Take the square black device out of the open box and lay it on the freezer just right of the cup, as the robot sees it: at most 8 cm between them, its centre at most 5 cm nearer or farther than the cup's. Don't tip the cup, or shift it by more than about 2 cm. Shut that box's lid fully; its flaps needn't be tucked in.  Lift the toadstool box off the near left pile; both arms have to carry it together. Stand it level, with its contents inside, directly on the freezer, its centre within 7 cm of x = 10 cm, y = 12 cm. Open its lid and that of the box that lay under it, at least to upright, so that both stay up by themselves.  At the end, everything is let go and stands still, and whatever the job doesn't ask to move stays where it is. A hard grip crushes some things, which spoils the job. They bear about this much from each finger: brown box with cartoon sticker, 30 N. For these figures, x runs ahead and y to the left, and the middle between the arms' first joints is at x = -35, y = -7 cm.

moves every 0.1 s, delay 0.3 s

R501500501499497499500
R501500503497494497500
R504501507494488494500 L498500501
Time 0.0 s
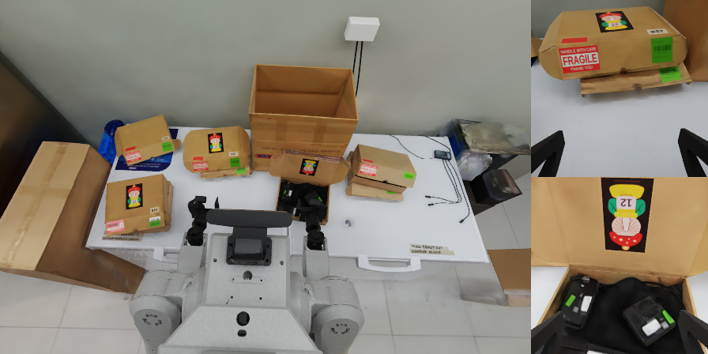C562 R556791373501535594600502498089e547783214 L439794375506535593600500493089e436783216

R507499511493483492500
R512503515492481490500
R514510517490480489500e577496535
R517525521487480488500e579492544
R522536525485479487500e582487552
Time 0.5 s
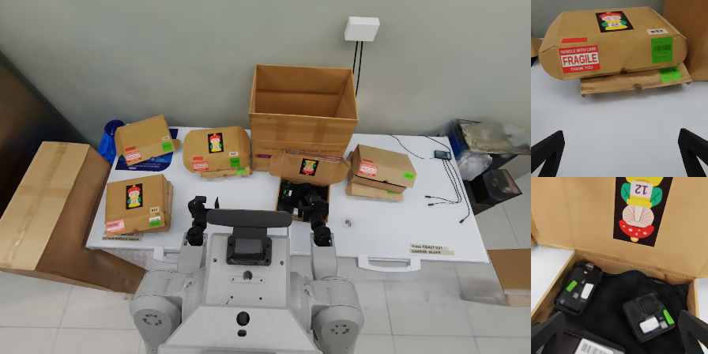C562 R558793375489544589599496514089e561784219 L439794375506535593600500493089e436783216

R525548528482479487500e579484559
R528557529480480487500e574481565
R527550525483485488500e559482557
R525540521486489490500e543485546
R518520514493494494500e525490528
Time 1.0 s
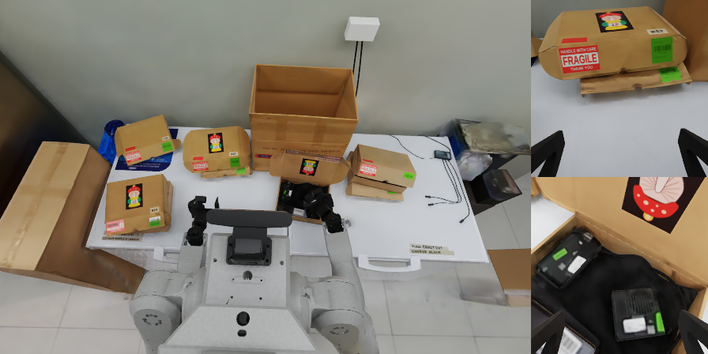C562 R563805382474561575591489540089e587782233 L439794375506535593600500493089e436783216

R509502508499499497500
R497497499
R493502496
R495500497
R497500498
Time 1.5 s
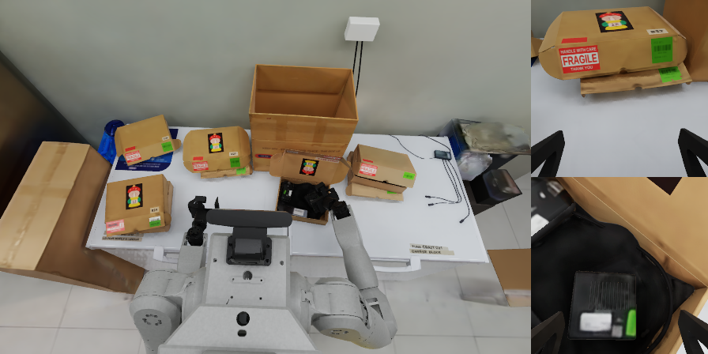C562 R572817389474574562585487551089e602777247 L439794375506535593600500493089e436783216

R497500498
hold
hold
hold
hold
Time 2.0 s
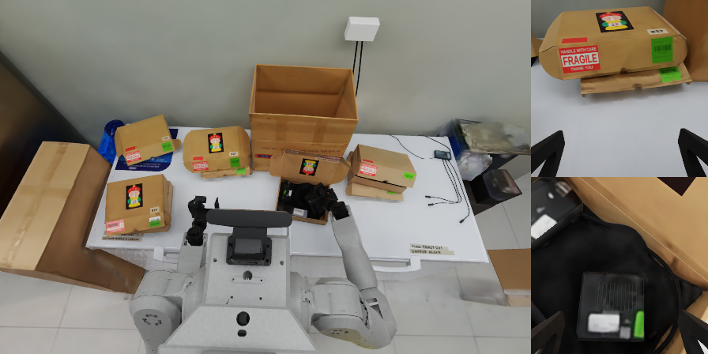C562 R570817388473574562584487552089e601778247 L439794375506535593600500494089e436783216

hold
R499506498502501499500
R498511497505503498500
R495522500504503498500
R492530504502502500500
R496526509
R499515512
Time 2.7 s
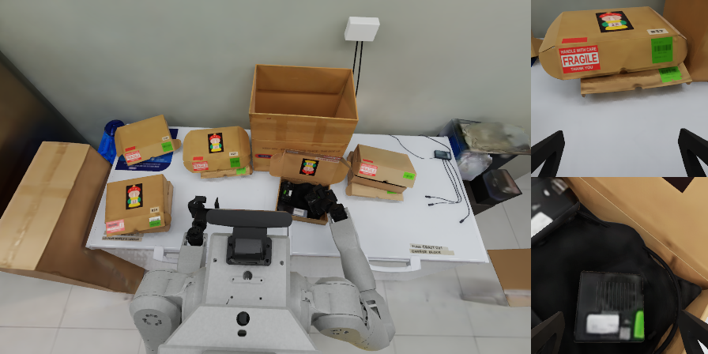C562 R570820388476572565585484550089e600779246 L439794375506535593600500494089e436783216

R500507510
R499503507
R500502503500500499467
R501500502500500499467
R501499502500500500480
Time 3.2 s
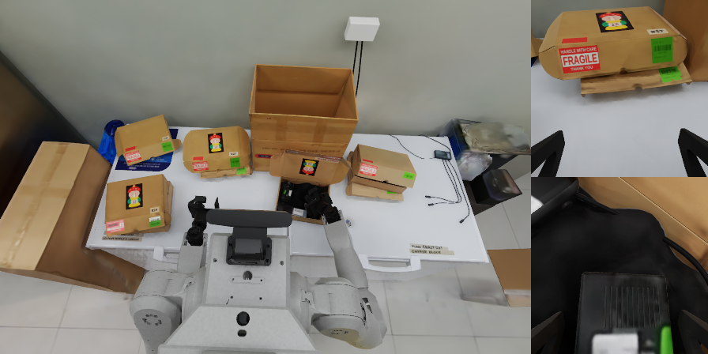C562 R568830390476571566586483549089e594781247 L439794375506535593600500494089e436783216

R500499502500500500484
R501499503500500500484
R501499502501500500484
hold
hold
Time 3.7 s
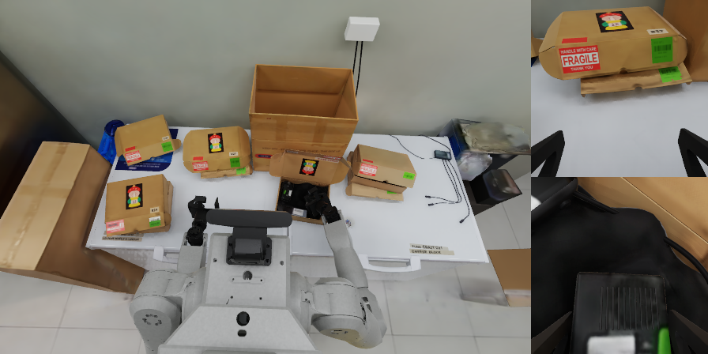C562 R568830391477571566586483549073e594781247 L439794375506535593600500494089e436783216

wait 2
R500494500
R500488500
R499471498
R500457497
R513452491501503500490
R525457484501506500490
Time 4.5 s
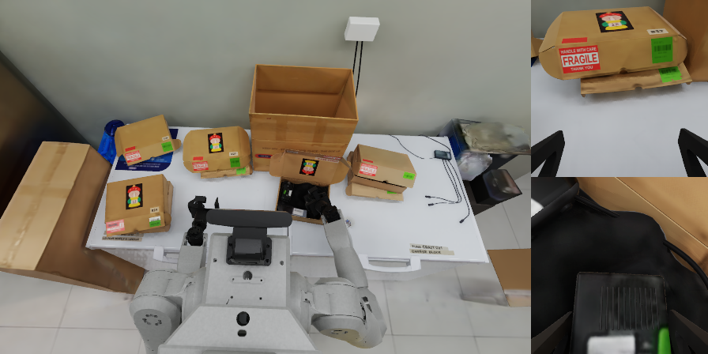C562 R567828390477572566586483549073e595781247 L439794375506535593600500494089e436783216

R544479479500510499490
R555502476499512500490
R562513477498514500490
R561511478499515500490
R558510479499514501490
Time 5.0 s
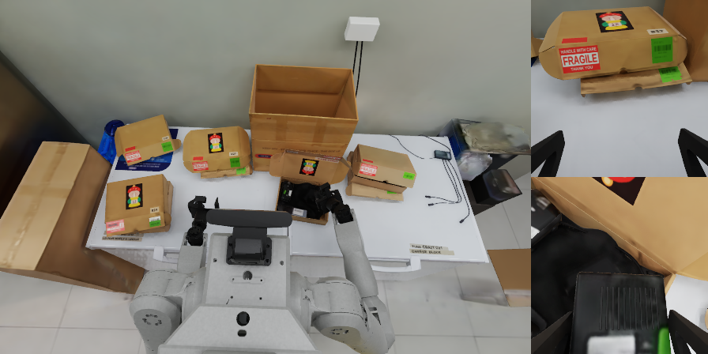C562 R580809385484570569590482540073e599778240 L439794375506535593600500494089e436783216

R558507481500514501490
R561508481500514500490
R561509481500514500490e499496487
R558516482500513500490e500497490
R556523482500512500490
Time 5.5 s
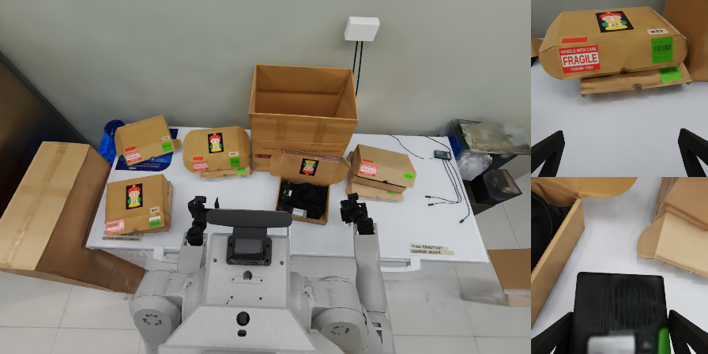C562 R612813374502572570597483515073e596776229 L439794375506535593600500494089e436783216

R544536485499507500490
R531545488499503500490
R516539493
R510527496
R504511502
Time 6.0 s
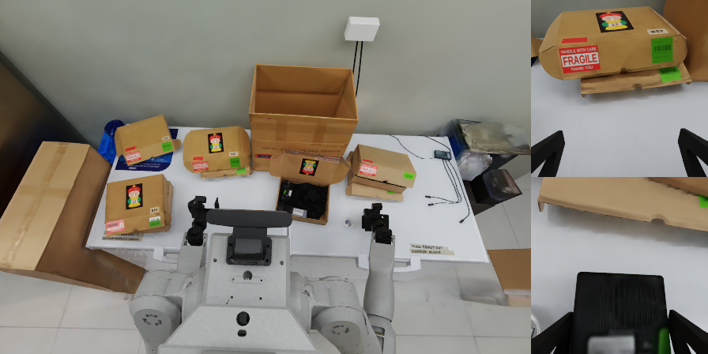C562 R639824365515571569598482497073e595776226 L439794375506535593600500494089e436783216

R502505503
R500503503
R500504503
R500503502
R500501503
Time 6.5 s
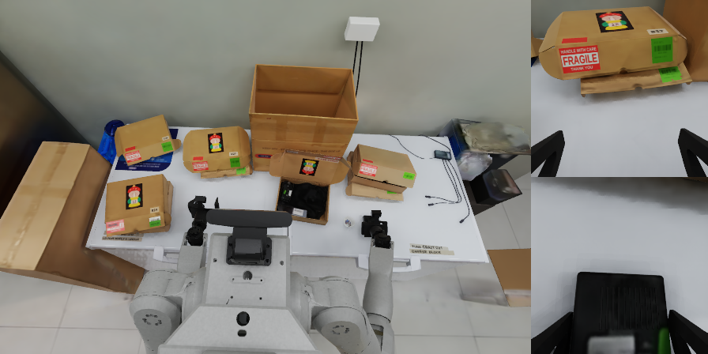C562 R642836363515572568598483497073e595776226 L439794375506535593600500494089e436783216

hold
hold
hold
hold
hold
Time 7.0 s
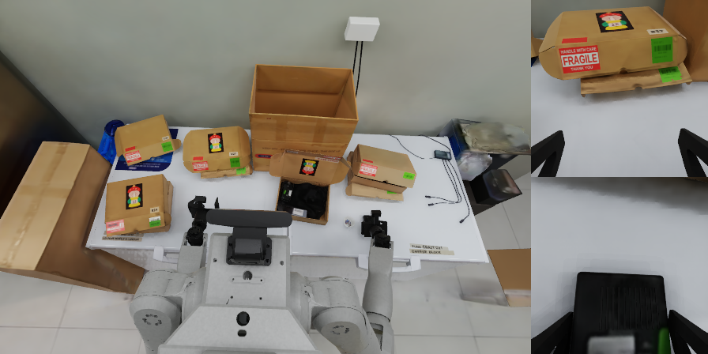C562 R642837363515572568598483497073e595777227 L439794375506535593600500494089e436783216

R500499500501500500518
R500500500500500500518
R500500500500500500514
hold
hold
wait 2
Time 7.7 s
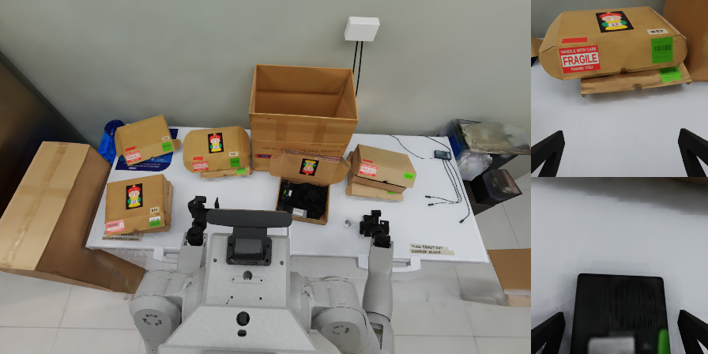C562 R642837364515571569598483497088e595777227 L439794375506535593600500494089e436783216

R500491499
R500481500
R493461502
R486450502500498499500
R467449509500493497500
R453456514500491496500
R444462516500490496493
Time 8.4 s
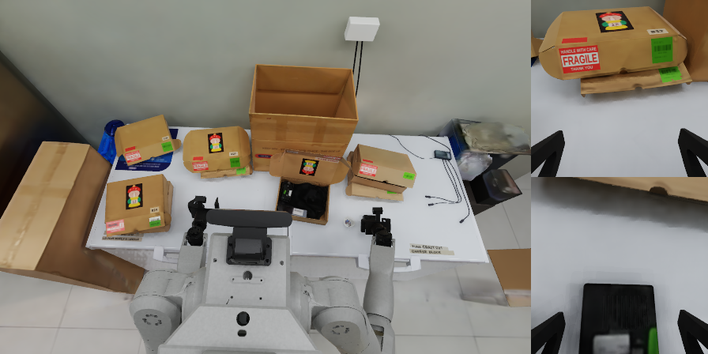C562 R641827364515571568598482497088e595776226 L439794375506535593600500494089e436783216

R444463517501490495493
R446463518501490495492
R448460519501491495500
R448457521501490494494e520495524
R448457521501490494500e523493530
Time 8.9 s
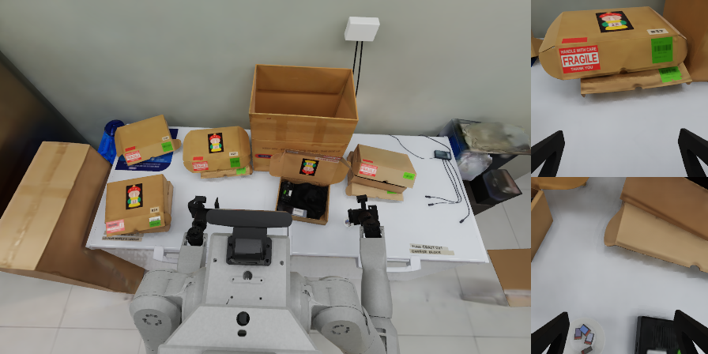C562 R616807371509571570596476512081e599774226 L439794375506535593600500494089e436783216

R450456522501486493494
R454452524502483492500
R459451524500478487494e594419564
R454444527500472484500e594407576
R454439529500466482500e592394583
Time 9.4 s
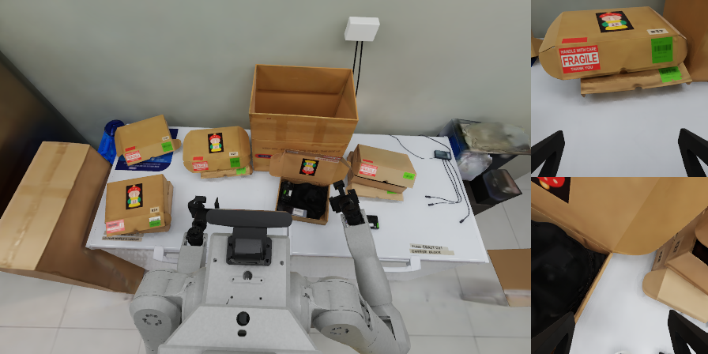C562 R592789381502570571591469527072e610770238 L439794375506535593600500494089e436783216

R461434531500462479500e588383587
R468433532500459476495e581376586
R474432532500455475495e571376583
R481431534500453473500e560383579
R488430536500452471500e548393576
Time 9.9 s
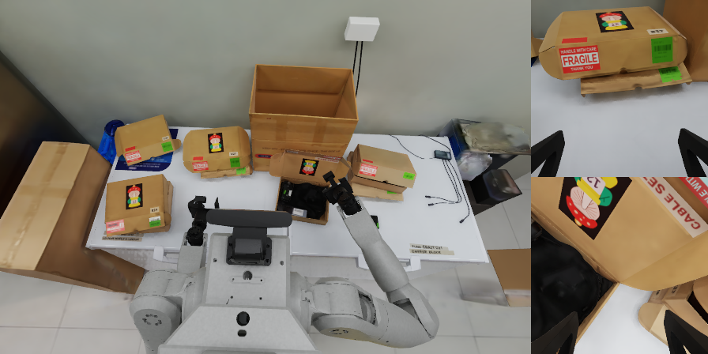C562 R580779388494570571580461545066e629755252 L439794375506535593600500494089e436783216

R495434542500450469500e536408575
R499437549500448467500e525422577
R504442548500452468500e518432572
R509447547499455468500e513441568
R512454541499461471500e511447558
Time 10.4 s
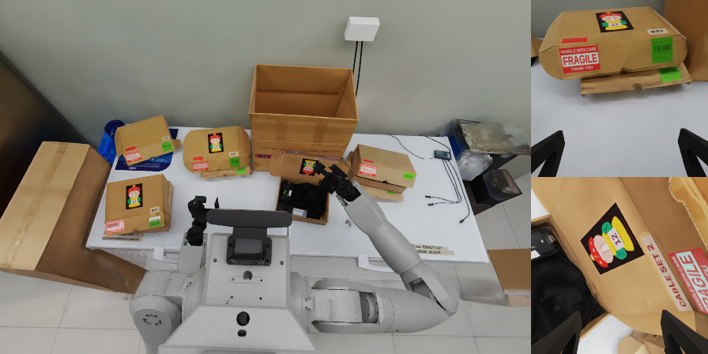C562 R571767396481569569559452565062e639740267 L439794375506535593600500494089e436783216

R517459535499467473500e510452550
R518464529499472476500e508458541
R519470524499478479500e507464533
R519475519499483482500e506471526
R517479515499488487500e504478518
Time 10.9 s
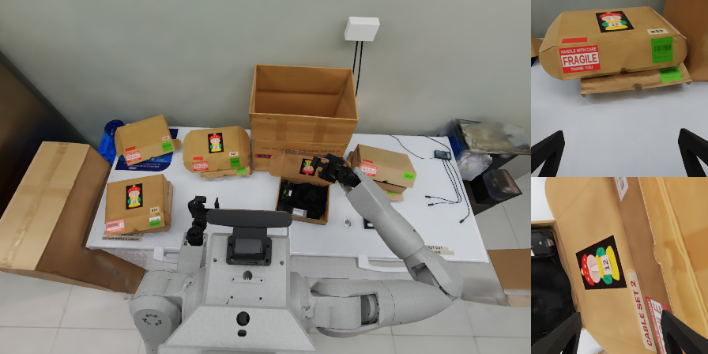C562 R567760404472571564536445576062e641733278 L439794375506535593600500494089e436783216

R513484511500493491500e503484512
R509488508501498496500
R503494503
R500502499
R500503498
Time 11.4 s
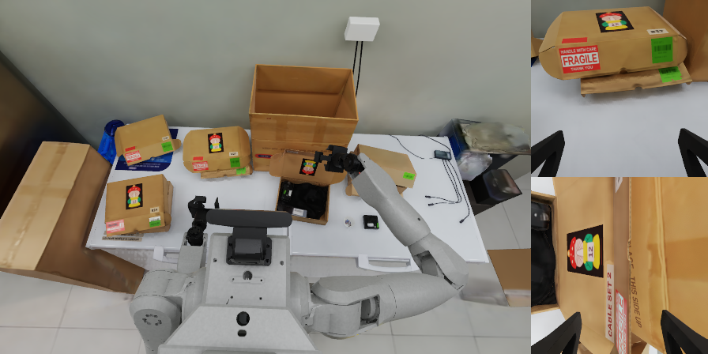C562 R571753409474576559513442581062e643725286 L439794375506535593600500494089e436783216

R500502499
R500502499
R500502499
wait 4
R499504499
R499509499500499500500
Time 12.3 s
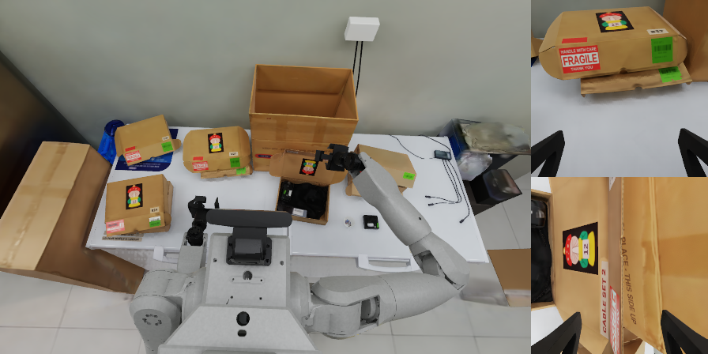C562 R572753409474576559513442580062e643725286 L439794375506535593600500494089e436783216

R495518505500499500495
R493524512500500500495
R491524515500500500490
R488521513500499501490
R492514511501500501490
R495510509501501500490
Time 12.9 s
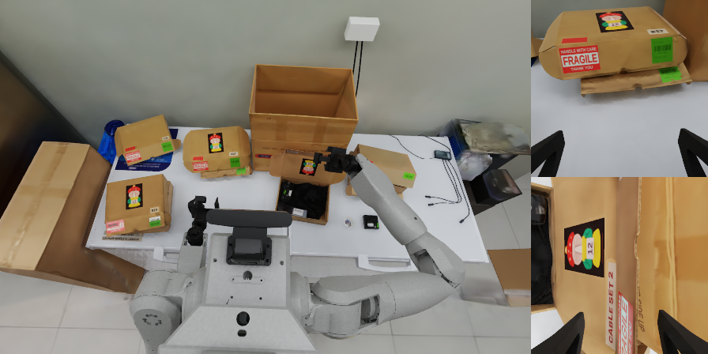C562 R571761411474577558512443581055e642728287 L439794375506535593600500494089e436783216

R497507505501500500490
R498505504501500500490
R500501503501500500490
R500499502501500500490
R500499501500500500490
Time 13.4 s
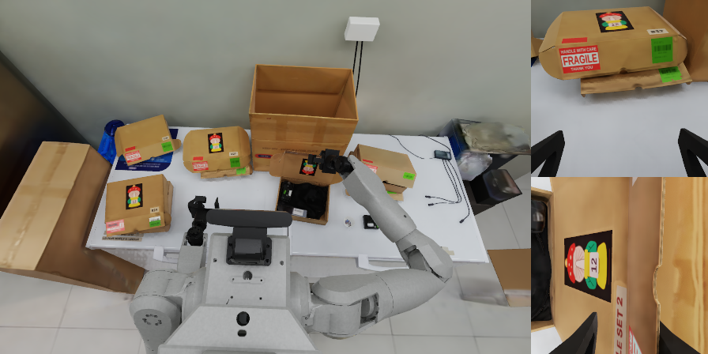C562 R567769415473577558511443581035e638734290 L439794375506535593600500494089e436783216

R500499501500501500490
R500499501501501500490
R500499501501500500491
R501499501500500500493
R501499501500500500495
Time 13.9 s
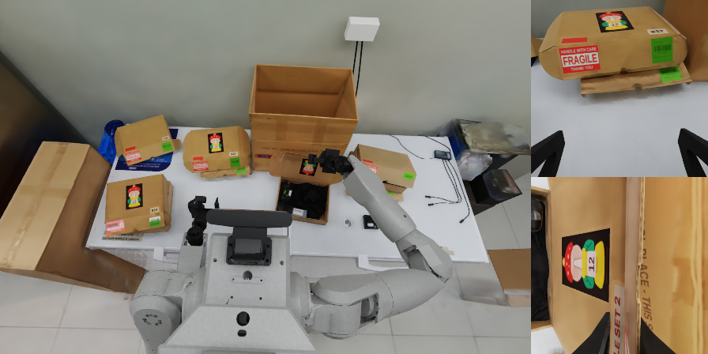C562 R568769415473577558511443581014e638734290 L439794375506535593600500494089e436783216

hold
hold
hold
R499500492502500500505
R498500484503500499500
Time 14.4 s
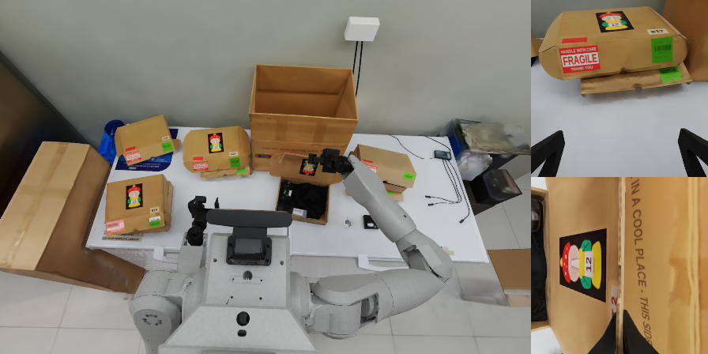C562 R568768415473576559512442581002e638733289 L439794375506535593600500494089e436783216

R496504470506500499500
R497504471505500499500
R497507466505500499500
R498506472504499499500
R497510469505499499500
R498510470504500499500
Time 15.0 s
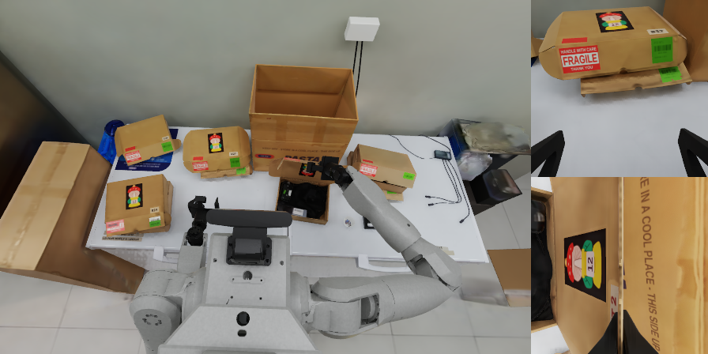C562 R566768407475571566511435575002e642731282 L439794375506535593600500494089e436783216

R498513466505500499500
R497511469504499499500
R498516467505499499500
R498515472504500499500
R499518469506500499500
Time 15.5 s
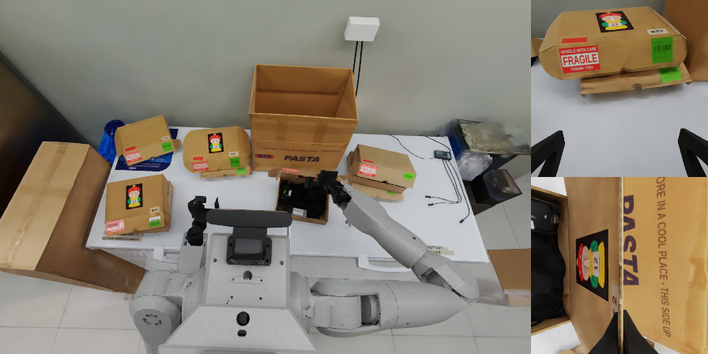C562 R564770394476563574510426567002e647724271 L439794375506535593600500494089e436783216

R497516472505500499500
R497524467506500499500
R498520475504499499500
R497527468506499499500
R496536463509500498500e497512479
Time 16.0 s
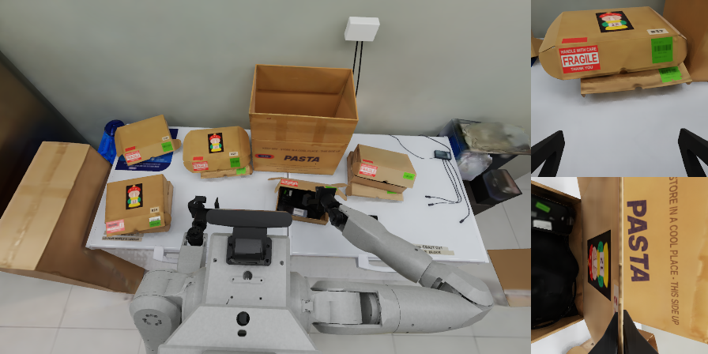C562 R563776381477554581509418557002e649718263 L439794375506535593600500494089e436783216

R495546457511500498500
R495555458512500498500e488534472
R495563460510500499500
R497561469510501500500
R497559477510501499500
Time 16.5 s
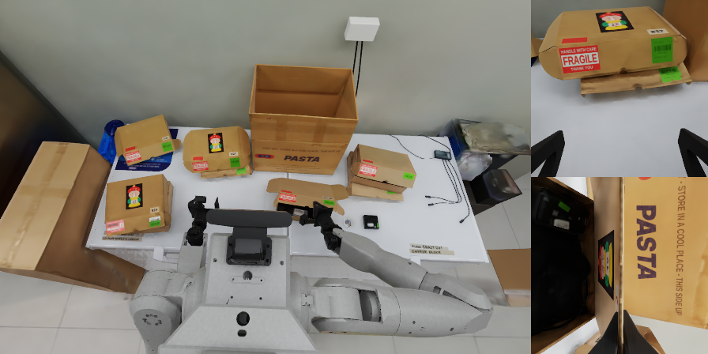C562 R561789367478539589505409541002e648722256 L439794375506535593600500494089e436783216

R498547487508501499500
R498538492505500500500
R498527496503500500500
R500521498
R499515499
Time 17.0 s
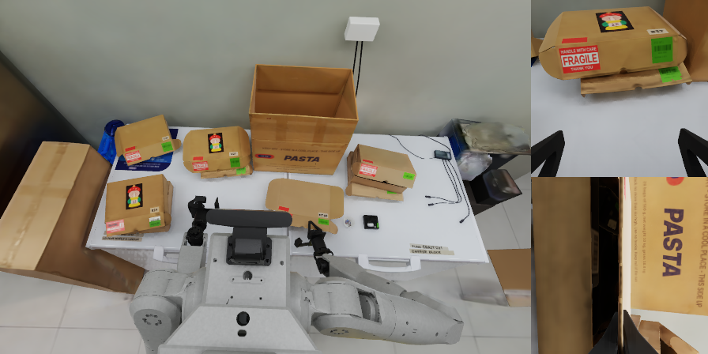C562 R559816355479523595503403524002e639741245 L439794375506535593600500494089e436783216

R499511499e493509495
R499510498e495506495
R500510496
R500508496
R501508496
